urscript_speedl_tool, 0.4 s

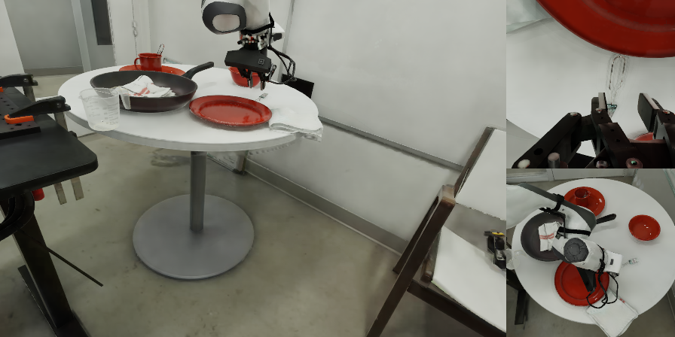R 43 236 972, 16 87 47, -95 0 32, 36. Camera 307, 6 51 86, 99 -13 0

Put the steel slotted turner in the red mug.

speedl(in_tool([-0.002, 0.000, 0.089, -0.02, 0.01, -0.04]), a=5)
rq_move(151)
